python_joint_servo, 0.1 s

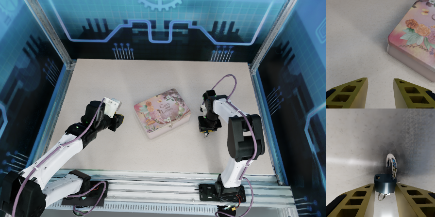R joints 9 106 66 -55 -2 2, 293 -254 26, -9 2 -100, 11 -99 -3, 23. L joints -21 64 39 -18 3 3, 305 178 148, 66 -31 -68, -43 -90 0, 31. Camera -121 -44 965, 50 1 -87, 3 -100 0
right.servo_j([0.148, 1.844, 1.159, -0.967, -0.034, 0.041])
right.gripper.move(0.023)
left.servo_j([-0.360, 1.111, 0.687, -0.306, 0.057, 0.045])
left.gripper.move(0.031)

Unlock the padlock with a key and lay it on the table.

right.servo_j([0.117, 1.863, 1.117, -1.033, -0.003, 0.032])
right.gripper.move(0.012)
left.gripper.move(0.032)
